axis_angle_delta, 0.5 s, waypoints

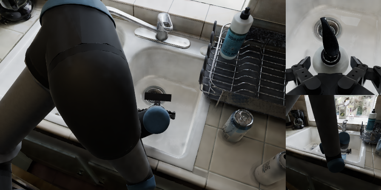R 505 -245 -103, 51 14 -85, 26 -97 0, 85. Camera 65 -348 758, 49 18 -85, 34 -94 0

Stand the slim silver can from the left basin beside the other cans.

position: -3.5 1.1 11.7; rotation: -0.66 0.27 0.71 0.8; gripper: 8.5
